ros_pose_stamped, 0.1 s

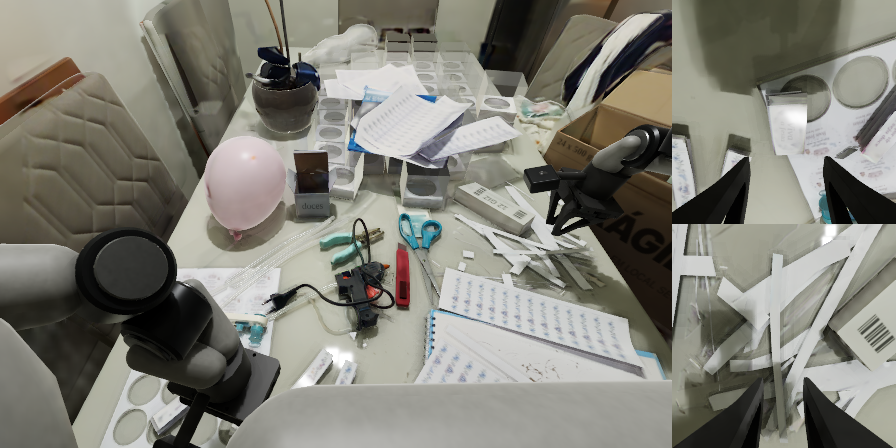R 481 -342 84, 2 17 -98, 100 -9 1, 25. L 195 182 71, -1 0 -100, 33 94 0, 46. Base. Camera 63 61 525, 70 0 -72, -1 -100 -1
right_pose: {position: {x: 0.4809, y: -0.3421, z: 0.0838}, orientation: {x: -0.735, y: -0.672, z: -0.067, w: 0.057}}
right_gripper: {position: 0.0252}
left_pose: {position: {x: 0.1951, y: 0.1822, z: 0.0714}, orientation: {x: -0.166, y: -0.986, z: -0.001, w: 0.006}}
left_gripper: {position: 0.0457}
base: {forward: 0.0000, left: 0.0000, turn_left: 0.000}

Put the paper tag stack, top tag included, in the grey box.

right_pose: {position: {x: 0.4810, y: -0.3422, z: 0.0838}, orientation: {x: -0.735, y: -0.672, z: -0.068, w: 0.056}}
right_gripper: {position: 0.0263}
left_pose: {position: {x: 0.1938, y: 0.1834, z: 0.0687}, orientation: {x: -0.166, y: -0.986, z: -0.004, w: 0.004}}
left_gripper: {position: 0.0455}
base: {forward: -0.0001, left: 0.0000, turn_left: 0.000}
